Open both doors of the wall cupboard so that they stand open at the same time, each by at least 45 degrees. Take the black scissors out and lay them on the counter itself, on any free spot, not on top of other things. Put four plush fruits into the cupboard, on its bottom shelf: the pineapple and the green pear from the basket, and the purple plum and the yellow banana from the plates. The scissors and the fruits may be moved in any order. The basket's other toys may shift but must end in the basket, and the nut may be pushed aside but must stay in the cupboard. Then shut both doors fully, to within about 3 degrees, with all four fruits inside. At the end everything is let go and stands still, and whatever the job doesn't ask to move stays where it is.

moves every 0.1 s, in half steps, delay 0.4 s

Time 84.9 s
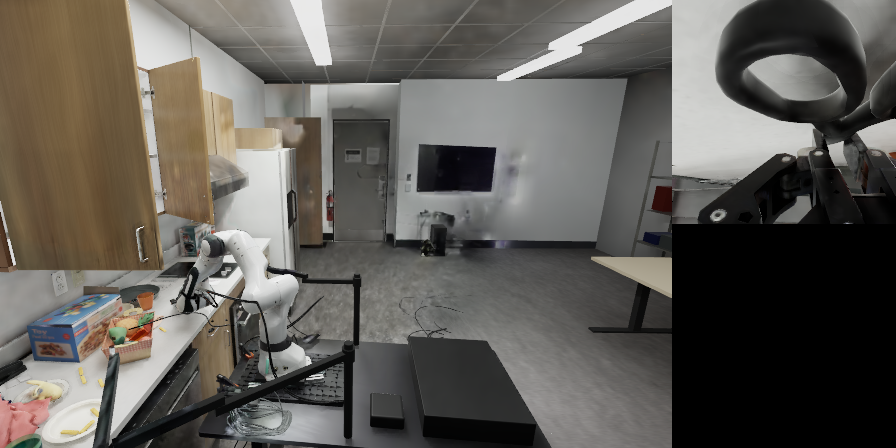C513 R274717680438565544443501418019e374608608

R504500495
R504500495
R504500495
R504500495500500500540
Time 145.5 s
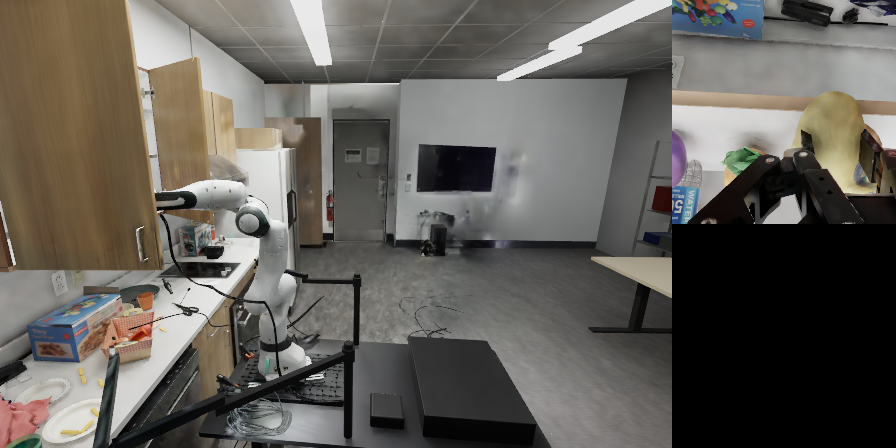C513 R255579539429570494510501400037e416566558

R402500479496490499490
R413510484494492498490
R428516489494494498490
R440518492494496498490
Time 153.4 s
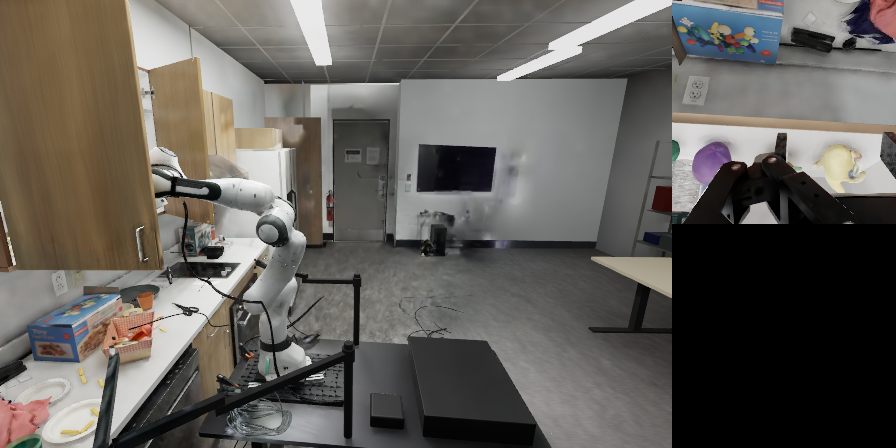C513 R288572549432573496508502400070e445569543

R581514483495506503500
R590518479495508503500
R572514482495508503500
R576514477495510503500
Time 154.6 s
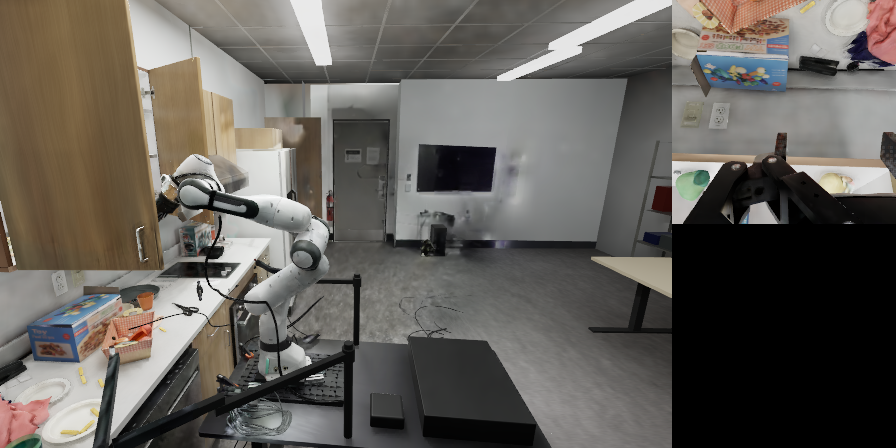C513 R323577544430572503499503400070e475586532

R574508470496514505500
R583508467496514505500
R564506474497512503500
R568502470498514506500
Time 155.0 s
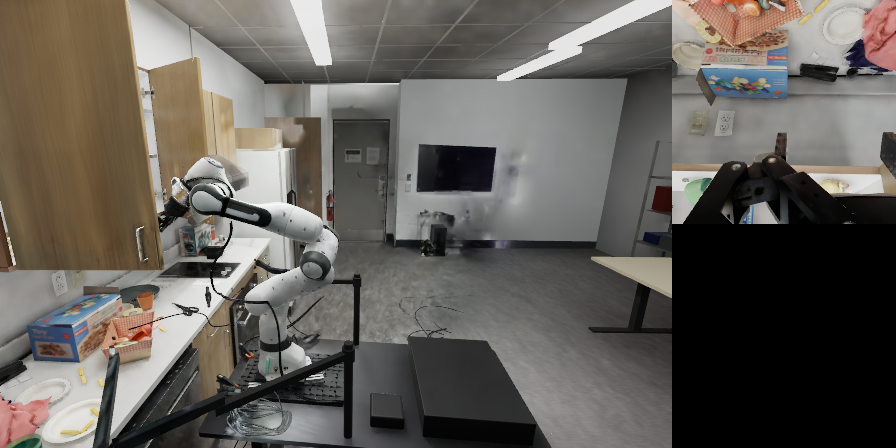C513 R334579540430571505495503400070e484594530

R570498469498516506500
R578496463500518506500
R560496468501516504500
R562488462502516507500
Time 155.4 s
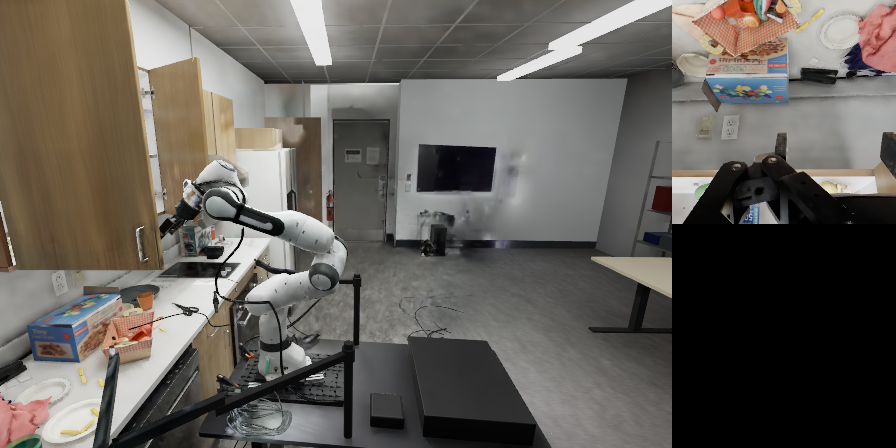C513 R345580536429570507491501400070e490604529

R560482460502518507500
R568474454502520509500
R552474459500516506500
R557450442503520511500e504514495
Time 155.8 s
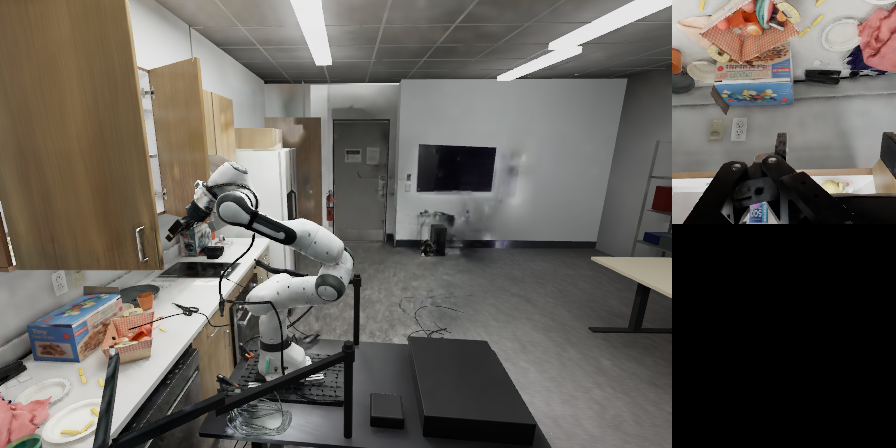C513 R356580532428569511485501401070e495612528

R560430426502524513500e493500488
R545430407504528514500
R529436396504528514500
R509448394504528514500e465476458
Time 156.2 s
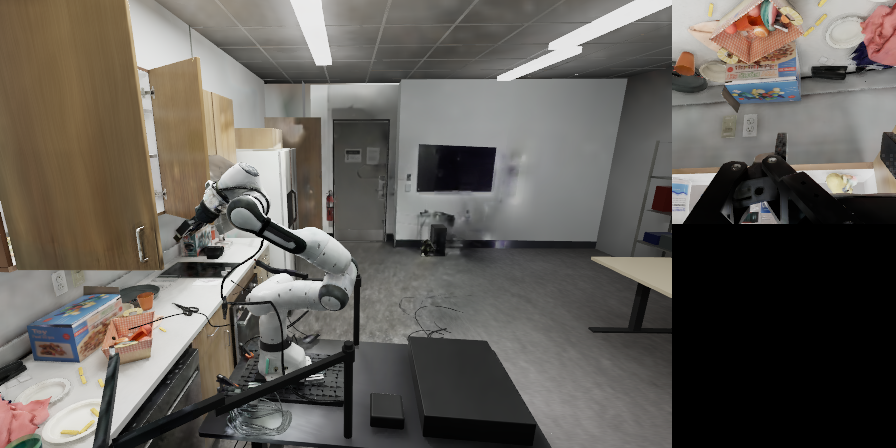C513 R365577527426566517479501402070e498619527

R495460427503524509500e468472467
R480474427504522507500
R469482422502520507500
R463486407502520507500
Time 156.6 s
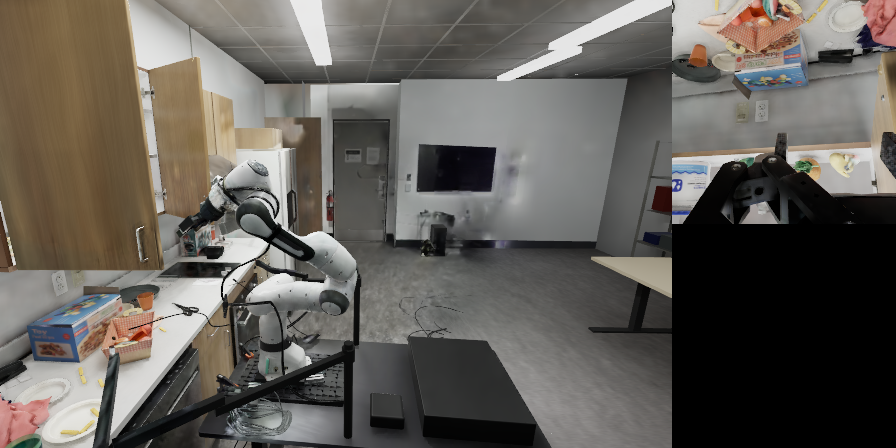C513 R372571515424560524470501405070e498621525

R467486423502516507500e461460469
R462492419502516507500e457460468
R458498416500516506500
R456502409498516506500
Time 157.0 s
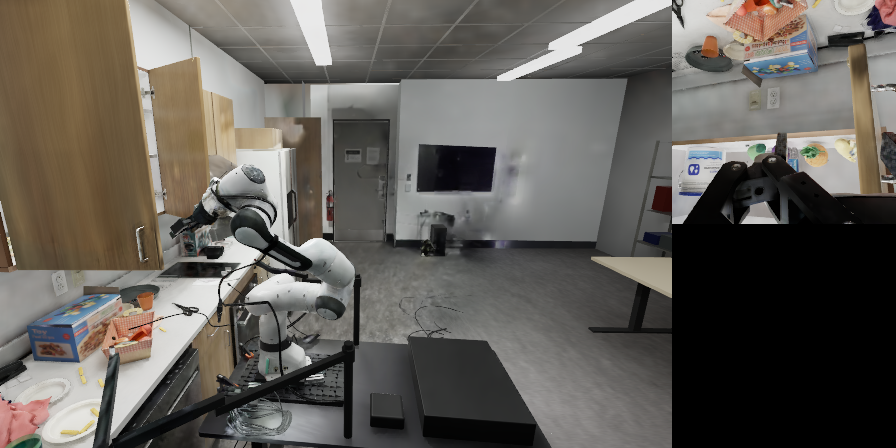C513 R371569504424555534460502408070e494622519

R461498421499512504500
R461496430499512502500
R463496436499510502500
R466498440498508501500e462458482
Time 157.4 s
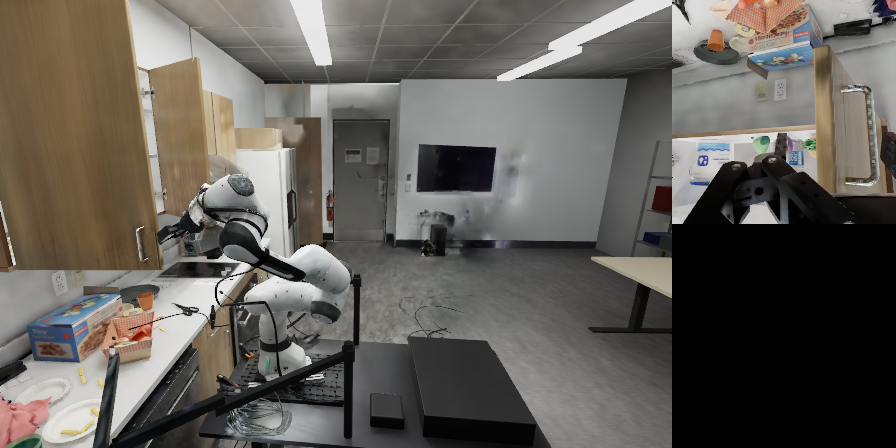C513 R368571494424551541453502412070e490622514

R469498443498506501500e466458488
R474496448
R478494456496504499500
R481492461
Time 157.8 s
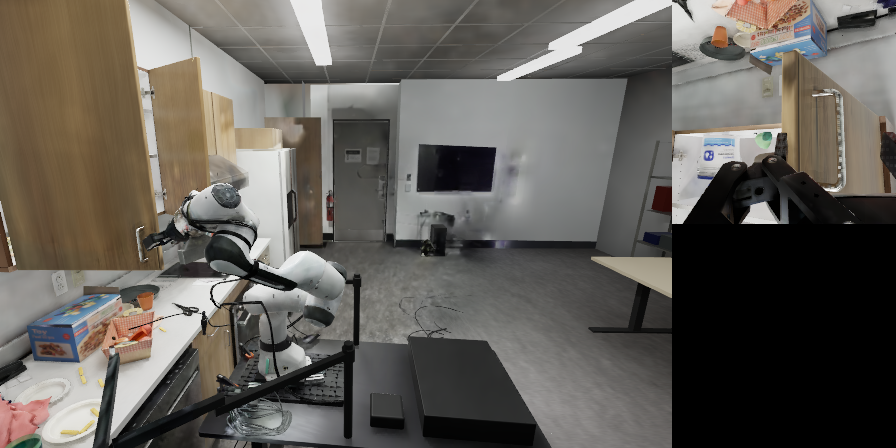C513 R364573487425548547448502415070e486621509

R480492463496504501500
R480492463
R480494463
R481494467
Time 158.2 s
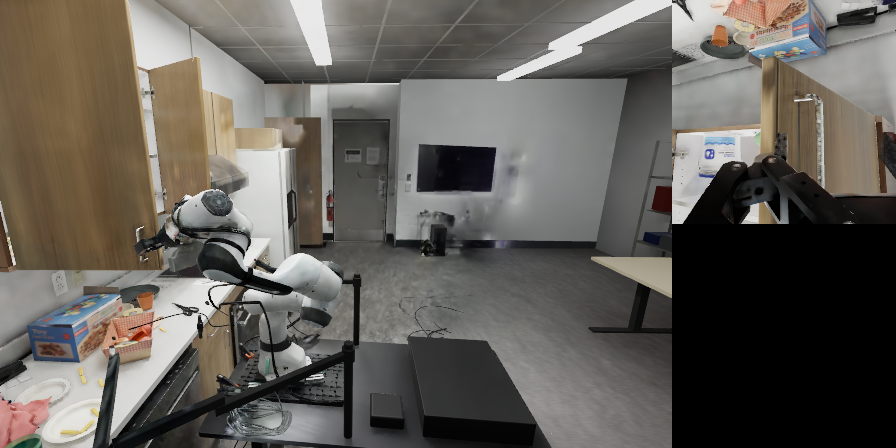C513 R362575483426547548447502416070e484621507

R483492472
R487490475
R488490478
R488490478
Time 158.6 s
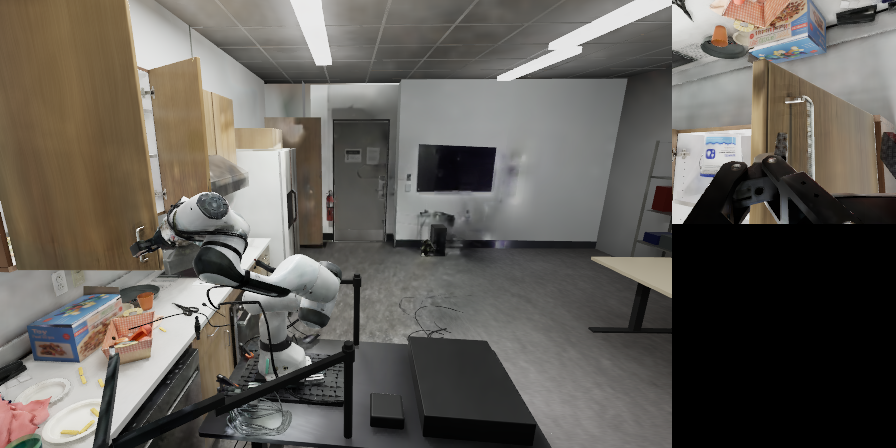C513 R361575480426546549445502416070e482620506

R489490480
R491492487
R494494492
R499498496
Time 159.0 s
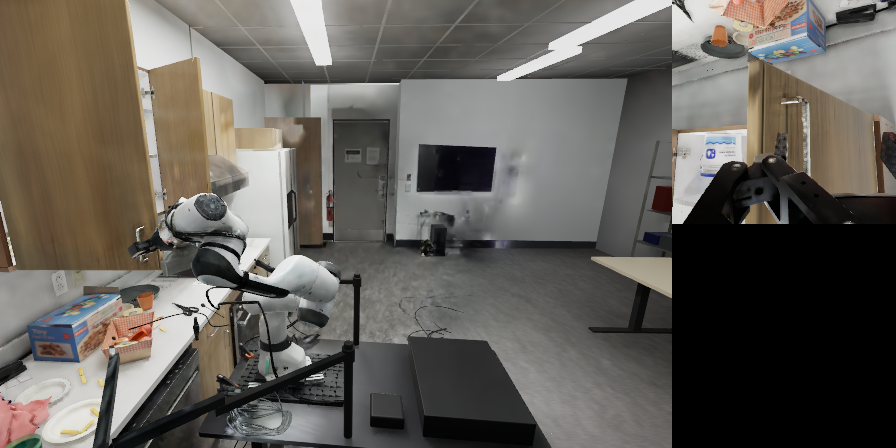C513 R360575479426546549445501416070e481620506

hold
R504502499
R504504501
R503504503
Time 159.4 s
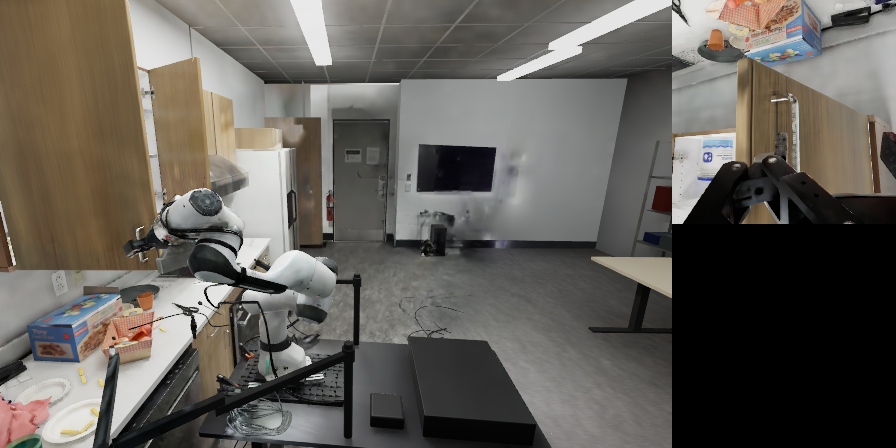C513 R358574477427548548445500416070e480616506

R503502503
R503502505
R503502505
R503502505
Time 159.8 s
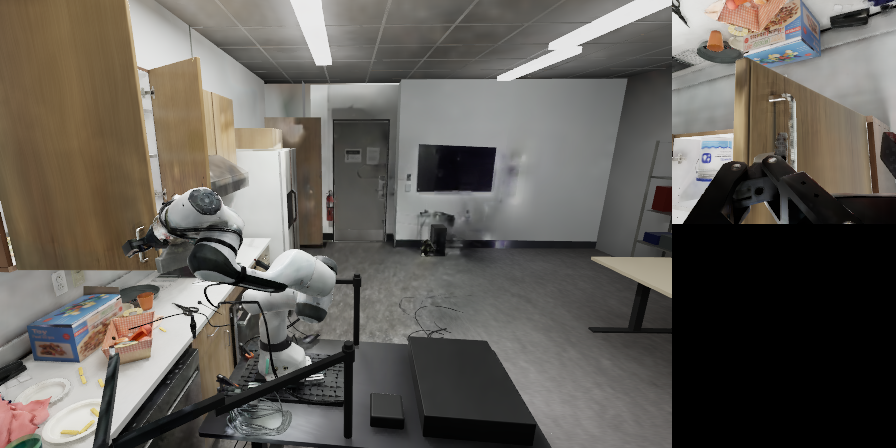C513 R359574477427548548446501416070e479616506

R503502505
R503502505
R501502504
R501500504
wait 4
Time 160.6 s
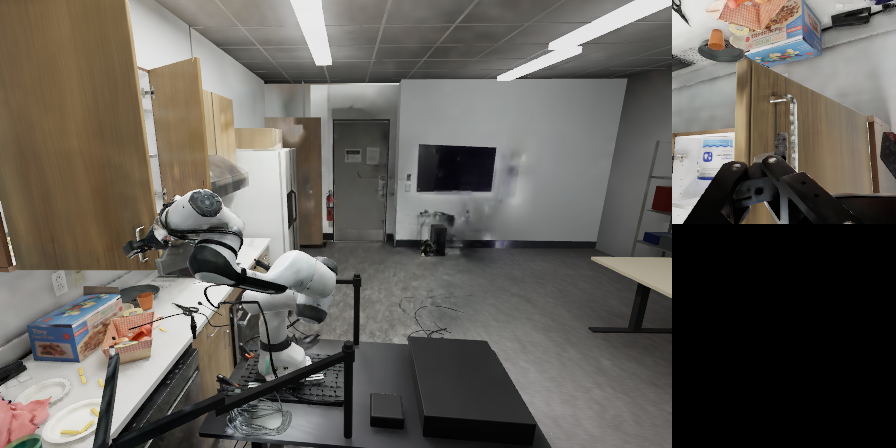C513 R359574477427548549445501416070e480616506

hold
hold
hold
hold
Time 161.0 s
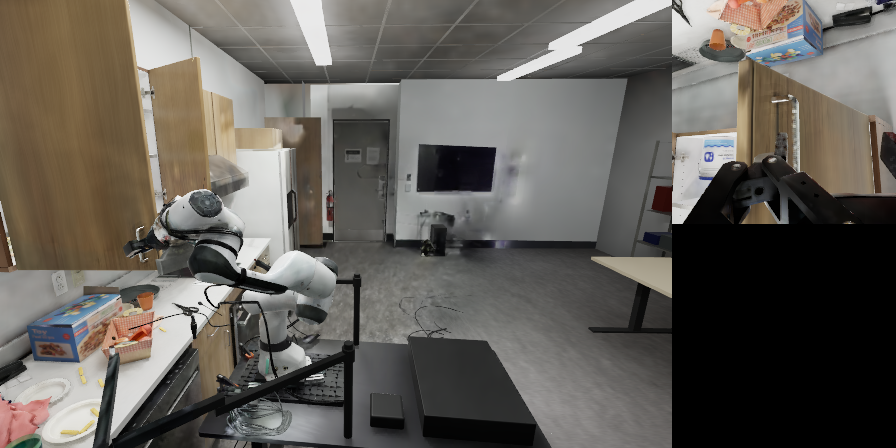C513 R359574477427548549445501417070e480617506

R486500506502500501460
R475500513502500501460
R450500529502500501460
R429496541502500501460
R420494545502500501460
R425494561502498499463
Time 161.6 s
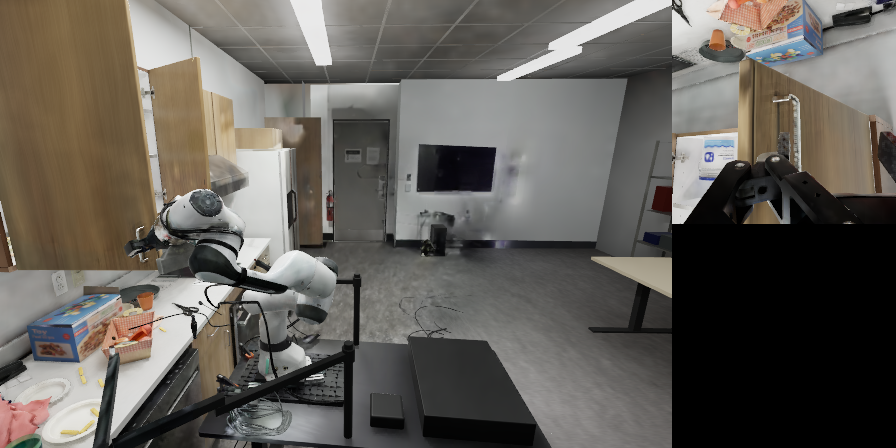C513 R359574478427548549445500417057e480617506

R436494573502494499473
R449494579503490497483e515474527
R470496585503488497493e531476541
R485502592501488496500
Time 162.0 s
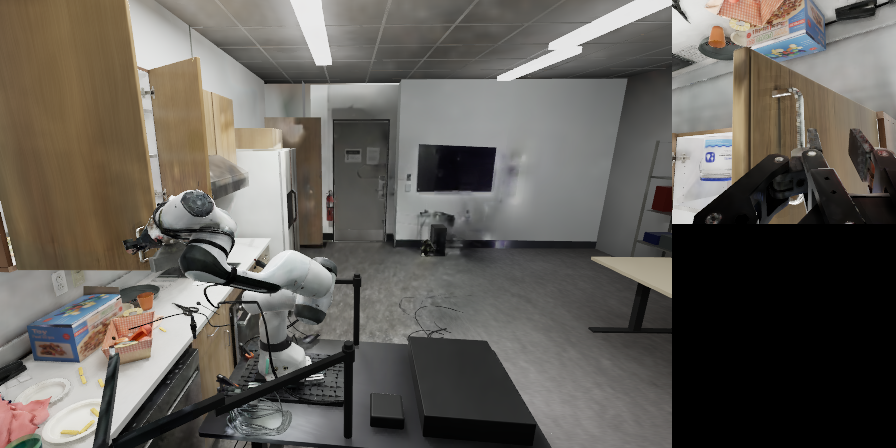C513 R350574485427547550443499418017e479616505

R496504597501486496500
R498506575501488496500
R496506576503488497500
R489504578503488497500
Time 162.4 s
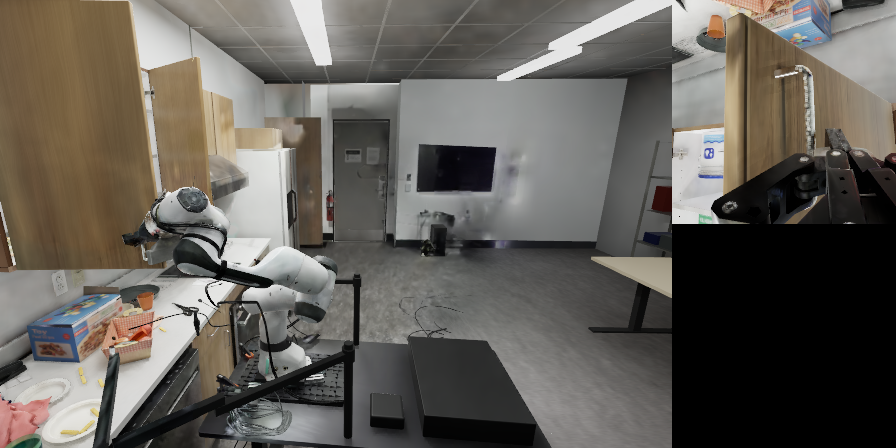C513 R344573497426546549445499416000e480615507

R483502589505486497500e532484547
R486502575505490497500e523484540
R481504578505488497500
R476504578504488499500
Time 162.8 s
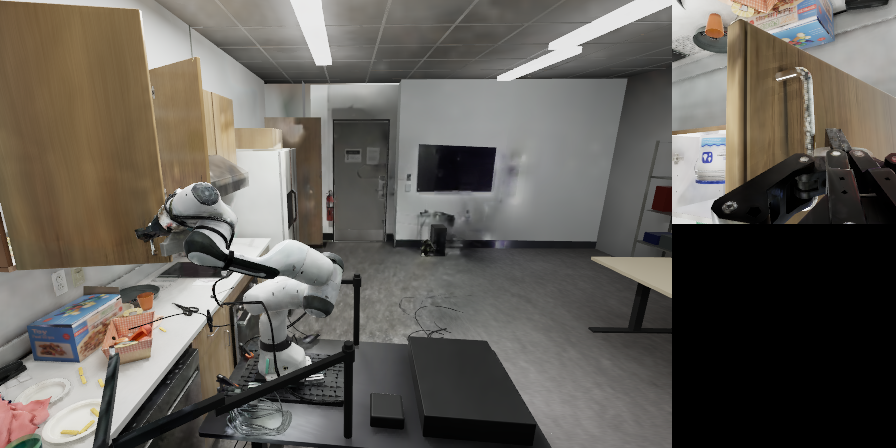C513 R344573507424547545449499414000e485614512

R470504585502486499500
R472504571503488497500
R464504571503488497500
R456502570503486497500
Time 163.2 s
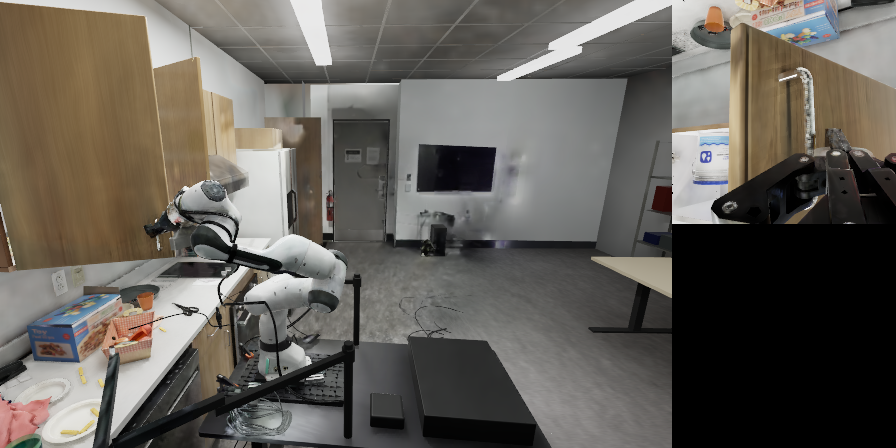C513 R343573521422547541453499412000e489613518

R448502576505486497500
R454502561503488497500
R450502562503488497500e488446538
R444500562503486497500e483440543
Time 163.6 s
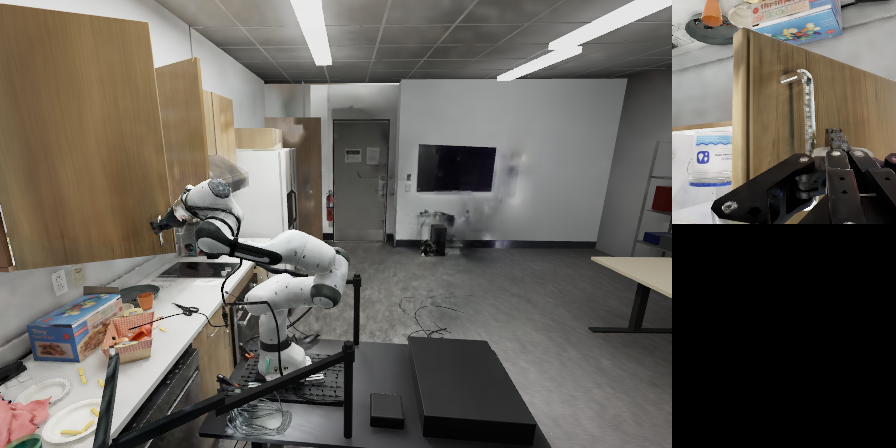C513 R339573533420547538456499410000e490610521

R436500566502484499500
R444502552503486497500
R438502554503486497500
R433502555503486497500
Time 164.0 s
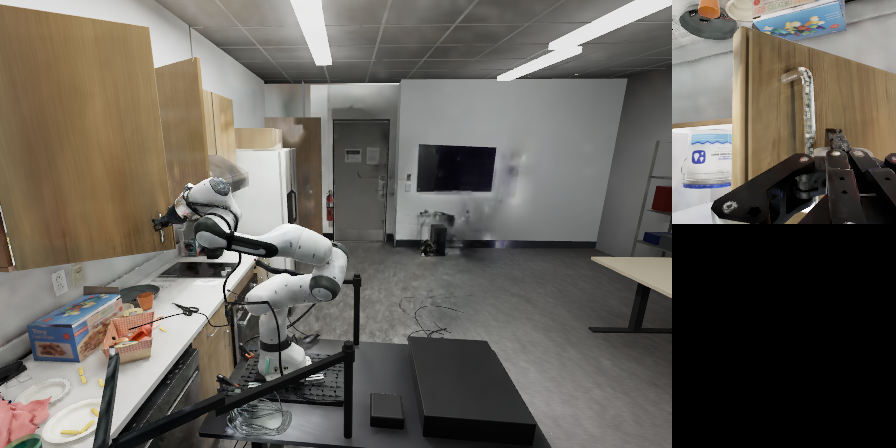C513 R333573543419547535460500408000e489605525

R425500561502484499500
R437500550502486499500
R429500549502486499500
R423500546503486497500
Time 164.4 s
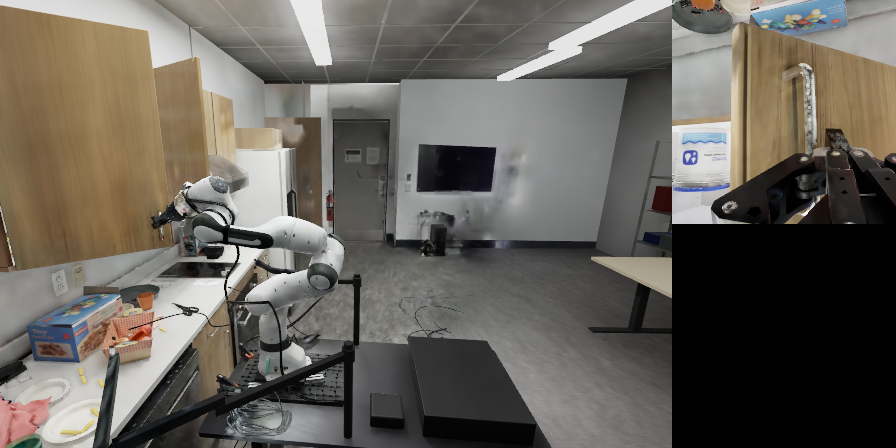C513 R327574551417547532464499407000e487599528

R413500547502484499500
R424498536502486499500
R416494535502486499500
R410490533502486499500
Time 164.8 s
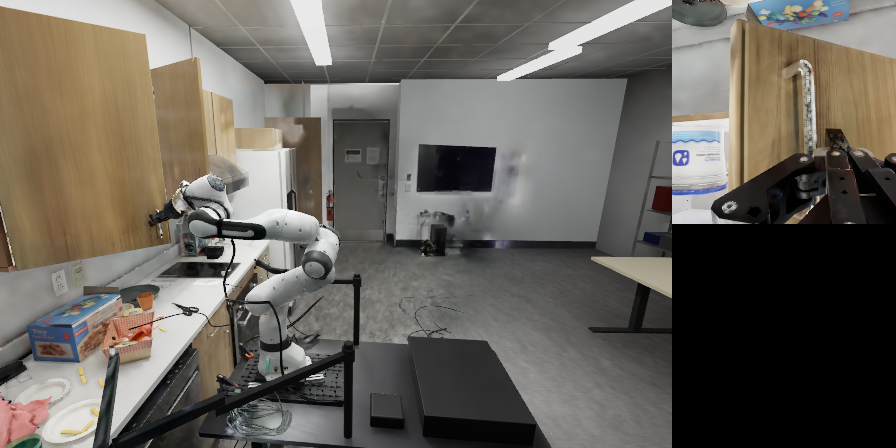C513 R318574561416547527469499405000e481590533

R400488534502484499500
R410488521502484499500
R401488516502484499500
R392488511502482499500
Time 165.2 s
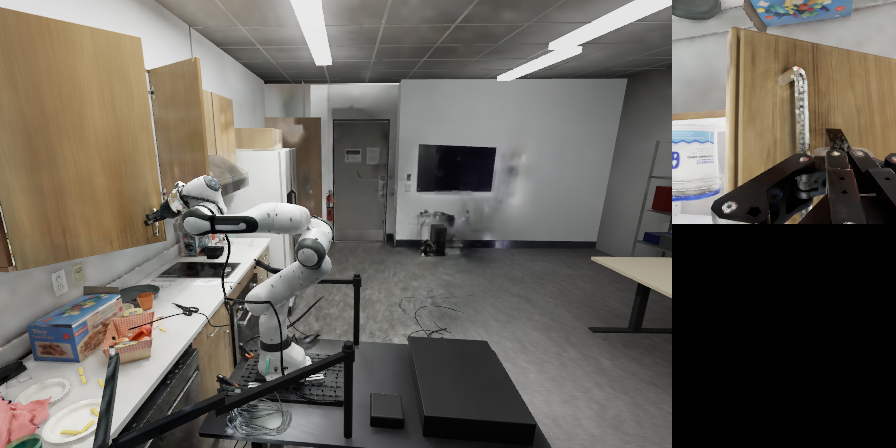C513 R309575569415547524473500404000e475583538

R387486516502482499500e401440570
R403486517502484499500
R400486520502486501500
R394486520502486501500
